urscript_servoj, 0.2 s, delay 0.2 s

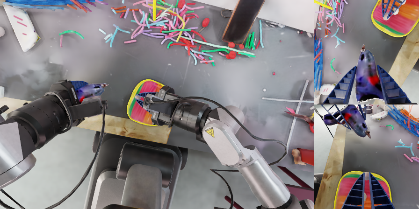R joints -20 -27 44 -91 111 -45 30, 277 66 75, 7 78 -62, 99 -10 -1, 10. L joints 10 62 -25 -137 -151 -62 -73, 259 226 126, 37 -20 -91, -87 -41 -27, 51. Camera 297 63 699, -5 -9 -99, 21 -97 8
servoj([-0.3571, -0.4789, 0.7694, -1.5869, 1.9305, -0.7860, 0.5234]) # right
rq_move(231) # right
servoj([0.1686, 1.0891, -0.4359, -2.3918, -2.6319, -1.0742, -1.2770]) # left
rq_move(129) # left

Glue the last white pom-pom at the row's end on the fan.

servoj([-0.4262, -0.4166, 0.8441, -1.6798, 2.3696, -1.0041, 0.9832]) # right
rq_move(241) # right
servoj([0.4497, 1.0898, -0.2439, -2.3363, -2.6667, -0.8272, -1.4168]) # left
rq_move(233) # left
